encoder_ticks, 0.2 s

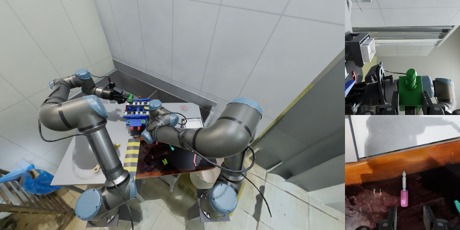R joints -40 -107 -110 -57 97 53, 415 24 76, -11 1 -99, -6 -100 0, 38. L joints -65 -131 -62 -166 41 88, 584 209 314, -25 -97 0, 1 -1 100, 32. Camera -92 -51 951, 63 -4 -77, -4 -100 2
1589,830,795,1402,3150,2646,38,1313,563,1345,157,2518,3054,32

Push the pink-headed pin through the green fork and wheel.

1603,828,782,1419,3151,2660,38,1314,563,1345,157,2518,3054,0
